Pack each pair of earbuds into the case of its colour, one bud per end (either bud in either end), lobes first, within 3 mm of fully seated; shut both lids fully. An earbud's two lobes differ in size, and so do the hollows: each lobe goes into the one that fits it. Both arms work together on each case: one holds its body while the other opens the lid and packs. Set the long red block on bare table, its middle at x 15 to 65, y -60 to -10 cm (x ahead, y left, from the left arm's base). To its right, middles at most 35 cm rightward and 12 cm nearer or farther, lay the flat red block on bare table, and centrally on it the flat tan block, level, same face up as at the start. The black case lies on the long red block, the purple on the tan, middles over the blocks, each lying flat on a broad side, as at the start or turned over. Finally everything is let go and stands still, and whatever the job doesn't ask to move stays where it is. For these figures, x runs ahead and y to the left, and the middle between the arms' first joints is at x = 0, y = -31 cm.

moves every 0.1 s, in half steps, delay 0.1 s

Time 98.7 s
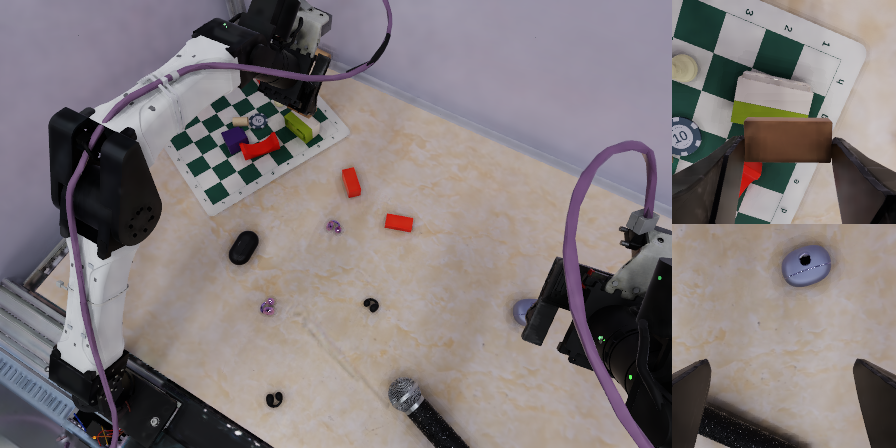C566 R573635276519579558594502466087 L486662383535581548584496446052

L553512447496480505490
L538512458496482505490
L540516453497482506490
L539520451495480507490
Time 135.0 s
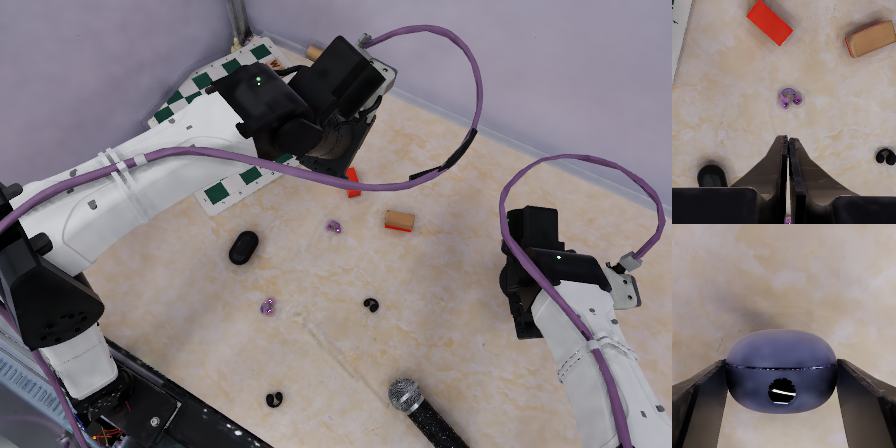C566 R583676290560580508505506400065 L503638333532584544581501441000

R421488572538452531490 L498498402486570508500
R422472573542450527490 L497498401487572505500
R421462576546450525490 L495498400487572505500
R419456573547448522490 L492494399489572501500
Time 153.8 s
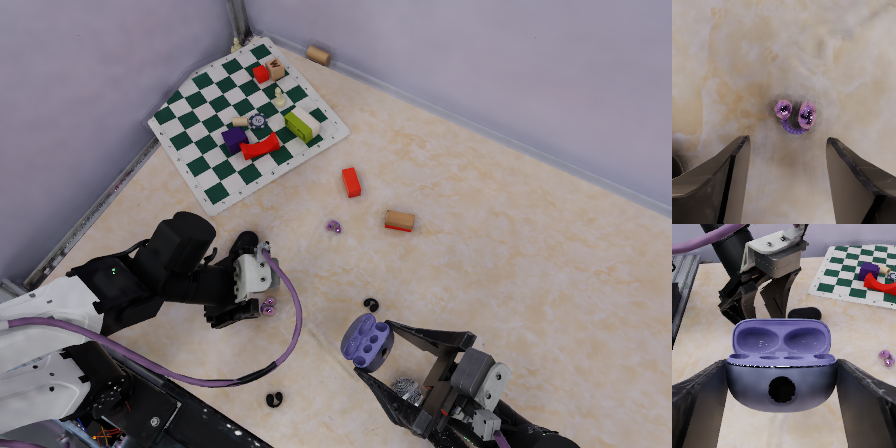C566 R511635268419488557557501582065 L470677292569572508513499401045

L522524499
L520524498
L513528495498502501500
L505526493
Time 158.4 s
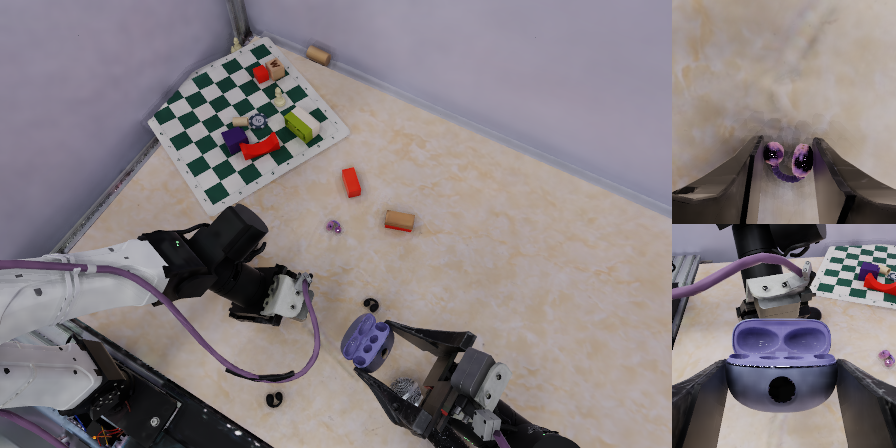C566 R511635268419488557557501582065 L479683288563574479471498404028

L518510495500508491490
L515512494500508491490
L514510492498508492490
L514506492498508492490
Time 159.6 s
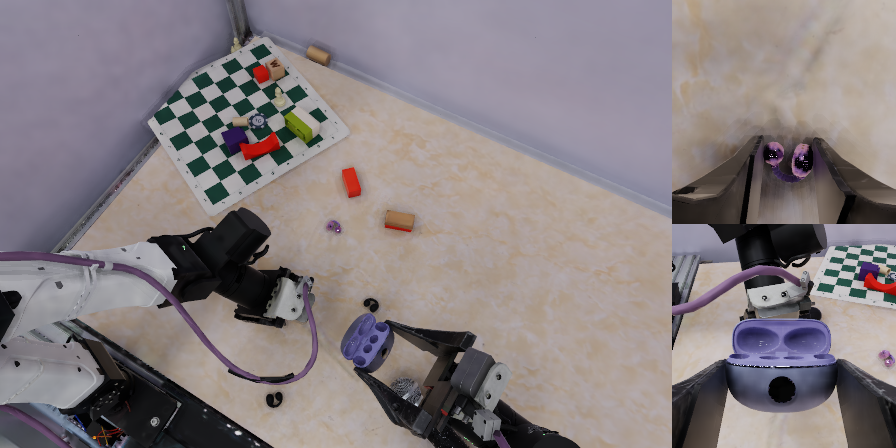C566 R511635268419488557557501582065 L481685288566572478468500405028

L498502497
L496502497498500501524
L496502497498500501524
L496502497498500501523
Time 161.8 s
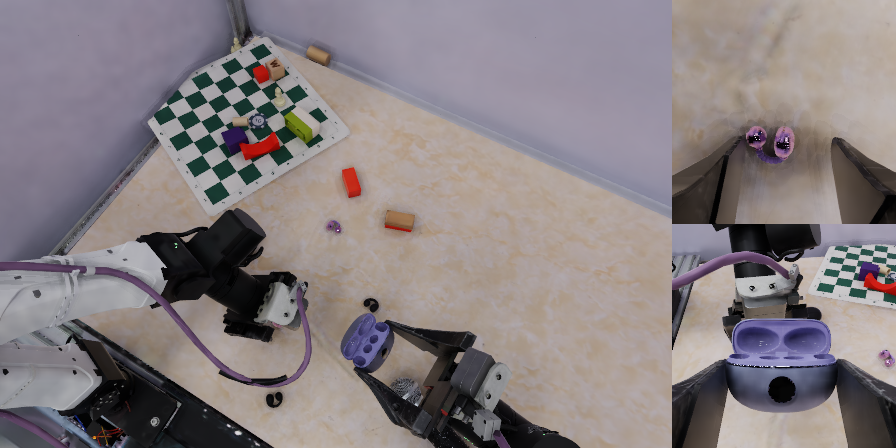C566 R511635268419488557557501582065 L477681284563573473467494406051

L506428524490500453500
L512442514489504447500
L516448507492506440500
L515454506496506436500
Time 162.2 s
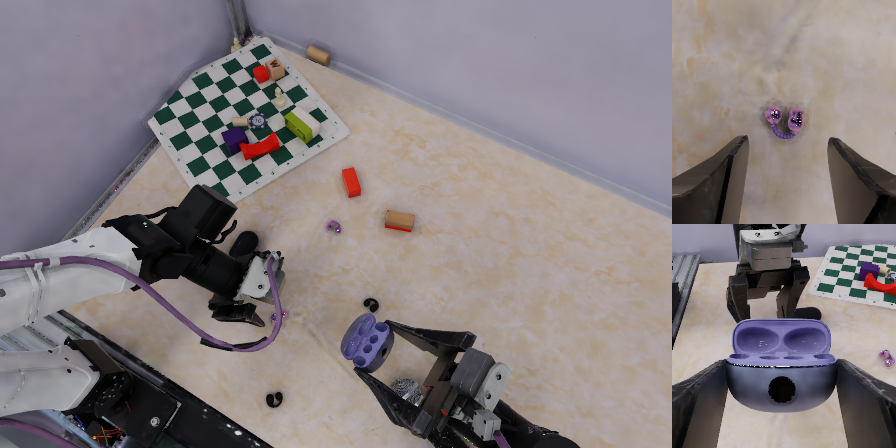C566 R511635268419488557557501582065 L474674287573561471470490405047

L518466513503506443500
L523474517509508454500
L526482518512508464500
L522490520511506471500
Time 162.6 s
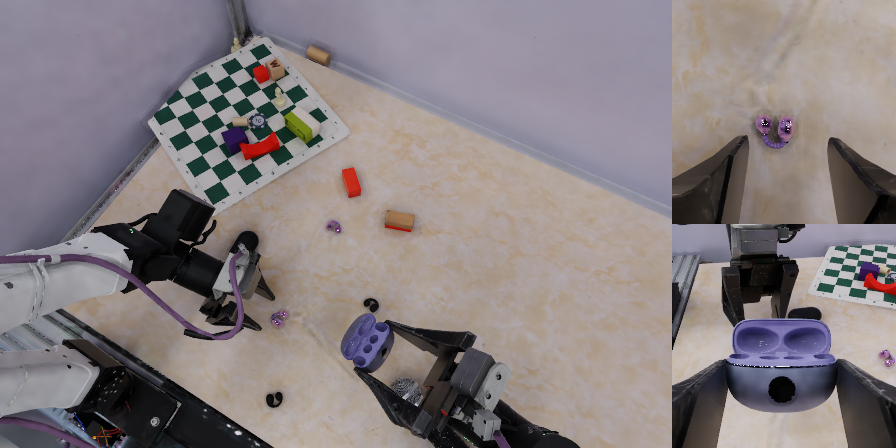C566 R511635268419488557557501582065 L474674286583545468469490405047

L517494518511504475500
L516492521512502477500
L516492521513502479500
L516492521512502480500
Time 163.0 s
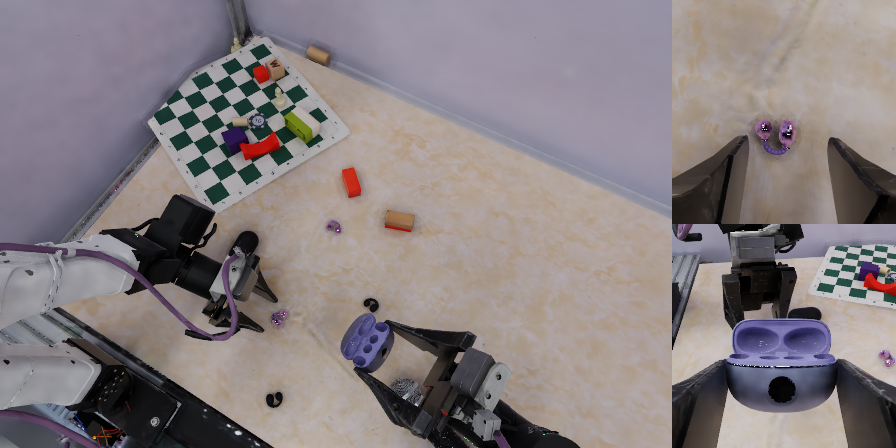C566 R511635268419488557557501582065 L474676286585541467467492406047

L514488522511502482500
L514484522512502484500
L513480520512502484500
L514480517510502485500
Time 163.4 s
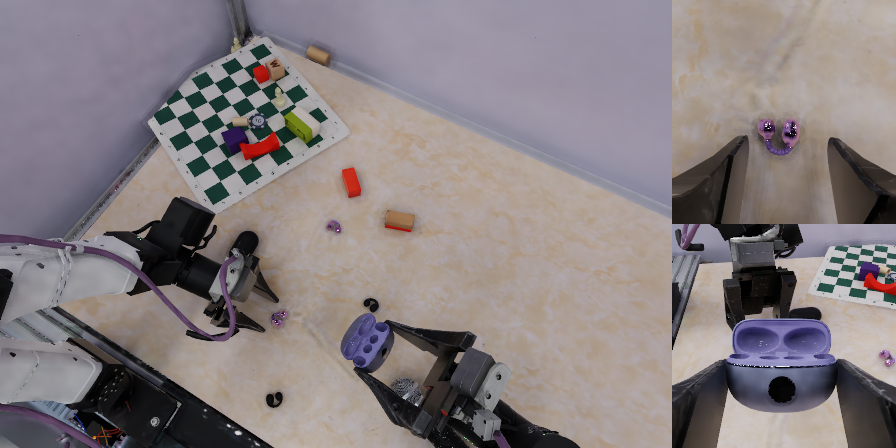C566 R511635268419488557557501582065 L474678286586539467467493406047

L514480517510502485500
L511480516509502488500
L511482515508500489500
L509488511505500493500
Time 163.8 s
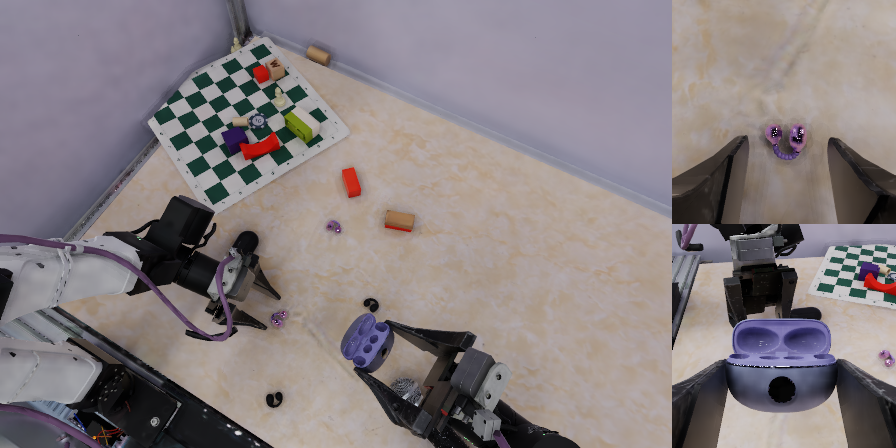C566 R511635268419488557557501582065 L475677287587537468467496406047

L508490510504500495500
L503494505
L501496502
hold
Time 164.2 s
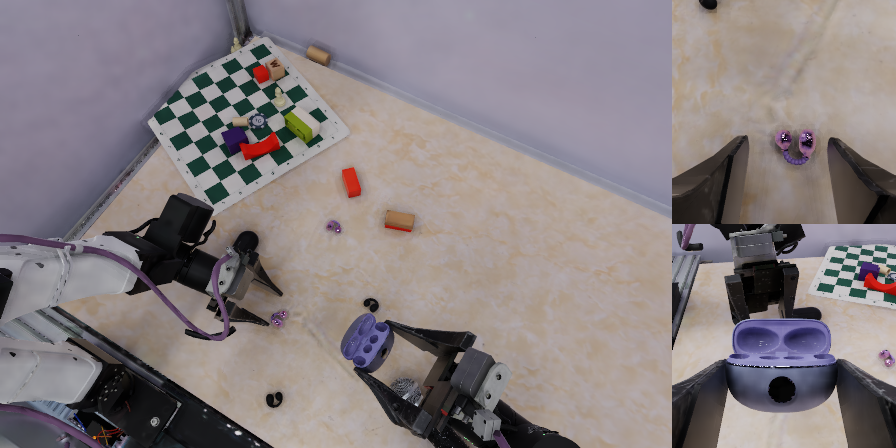C566 R511635268419488557557501582065 L476676288588535468466499406047

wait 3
L506512494500502500500
L512522489
L516528487501504502500
L513536482
L508538482
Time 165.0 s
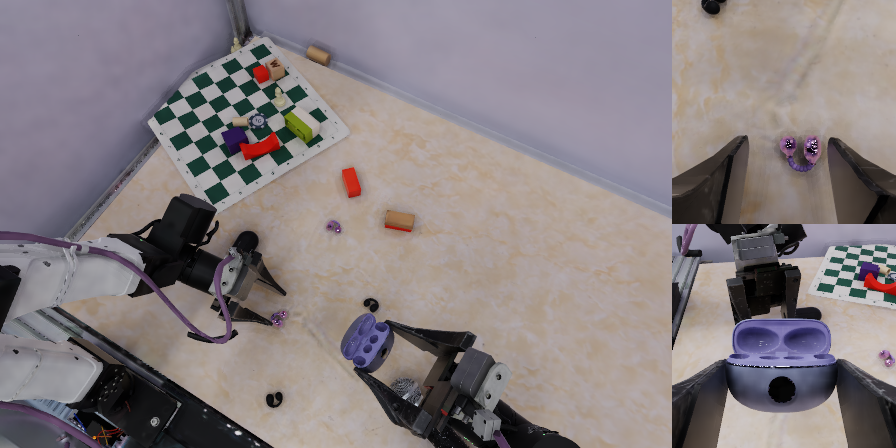C566 R511635268419488557557501582065 L478676288588534468465501406047

L504538486498502505500
L502536487
L502536492
L500536491
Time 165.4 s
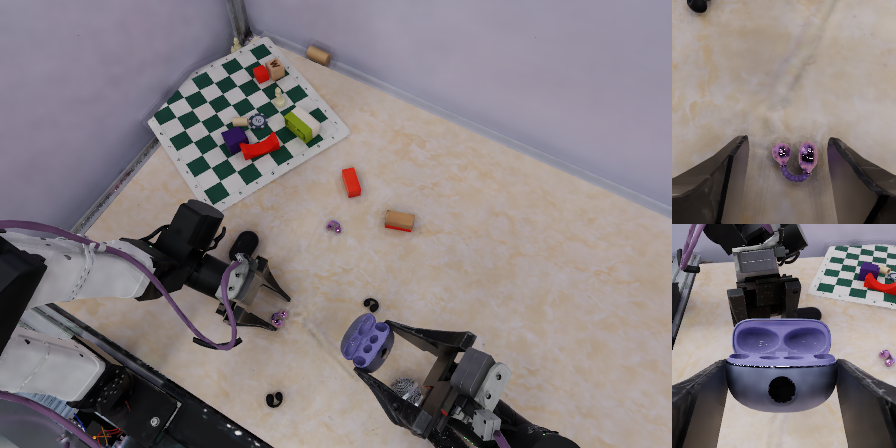C566 R511635268419488557557501582065 L479679287588533466464500407047

L500538491
L497534490
L497526490
L496522493
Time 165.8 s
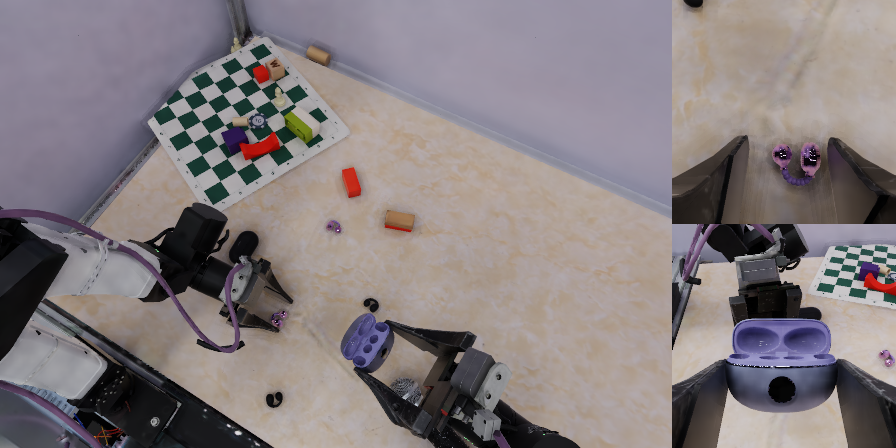C566 R511635268419488557557501582065 L480682287588533465463500407047

L495520491
L494522490499498507500
L491522489499498507500
L492520490499498507500
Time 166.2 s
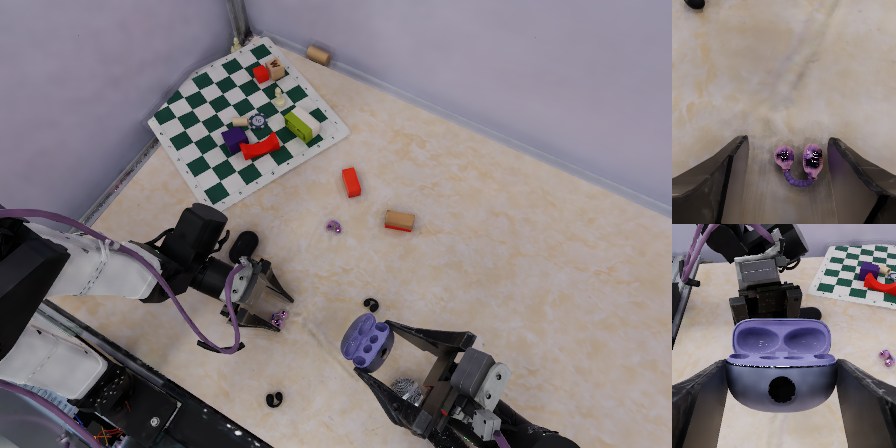C566 R511635268419488557557501582065 L480682286588533465463500407047

L496514497
L499506503
hold
hold
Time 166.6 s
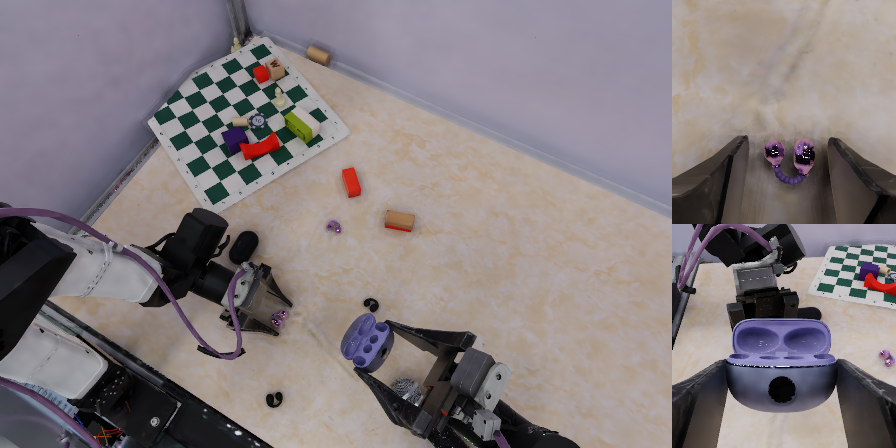C566 R511635268419488557557501582065 L479684286587535466464499407047

hold
L496506500500496500500
L496508500500492500500
L496508500500492500500
L496508500498494501500
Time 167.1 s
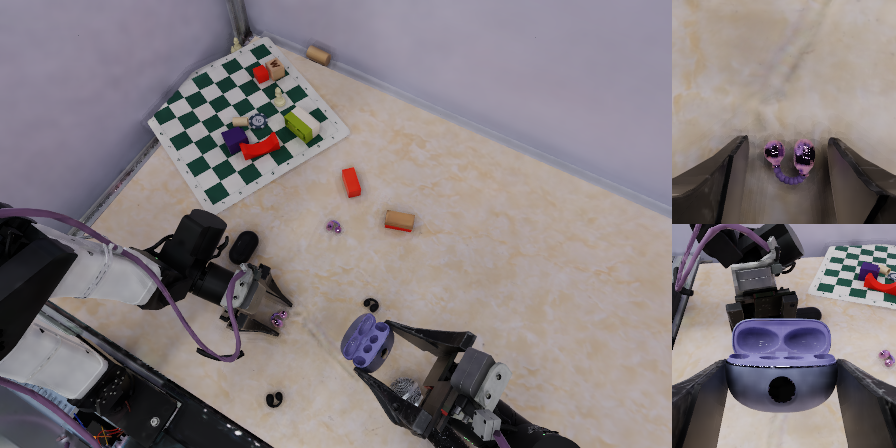C566 R511635268419488557557501582065 L479684286588534467465501406047

L497508502
L497508502
L496508500
L496508500
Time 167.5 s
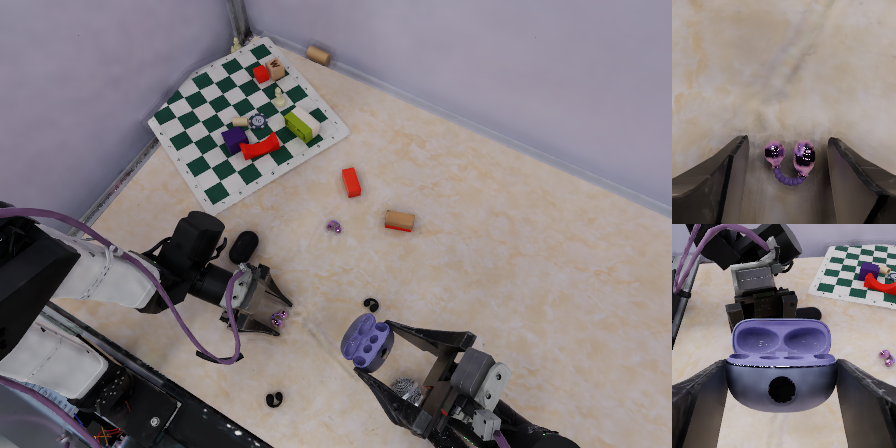C566 R511635268419488557557501582065 L479684286589533468466500406047

L496508500
L495508498
L495502498
L495498498
L496498497500500504460
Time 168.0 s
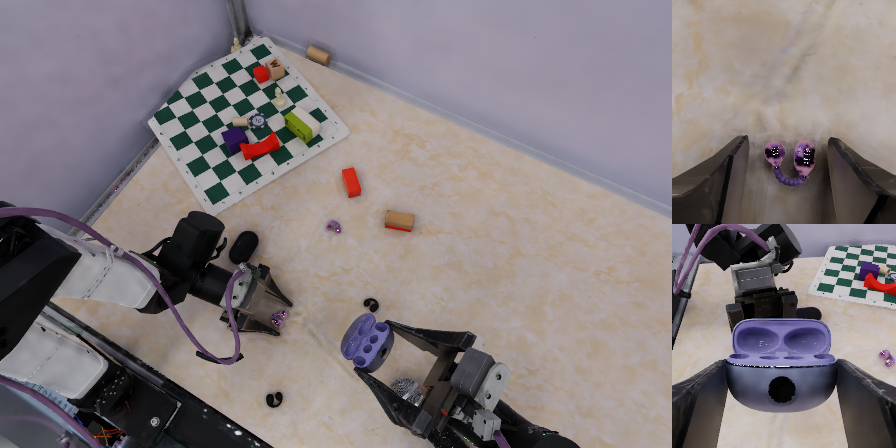C566 R511635268419488557557501582065 L480684286589533468466500406047

L496498497498500505460
L496498497500500504464
L496498500499500503472
L496498500499500503472
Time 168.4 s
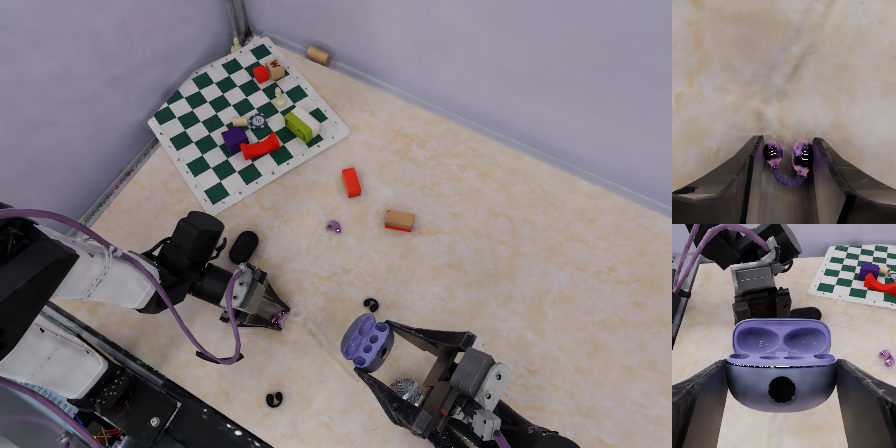C566 R511635268419488557557501582065 L479684286589534469467500406029

L496498500499500503472
hold
hold
hold
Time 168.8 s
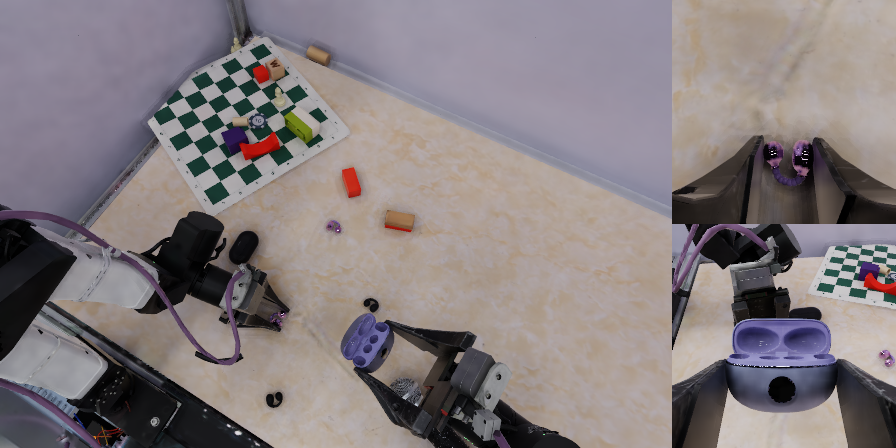C566 R511635268419488557557501582065 L479684285588534468466500406029

hold
hold
L502498503
L502498503
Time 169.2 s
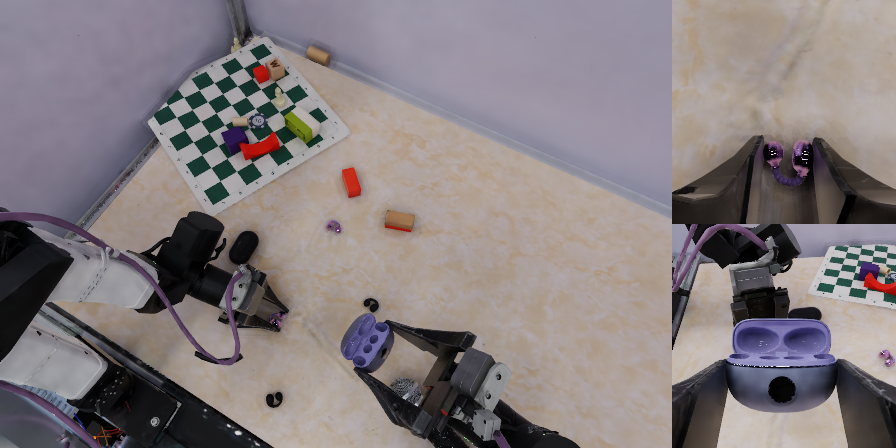C566 R511635268419488557557501582065 L479684285588535468466500406029

L502498503
L502498503
L502498503
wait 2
L503468505
L504438507
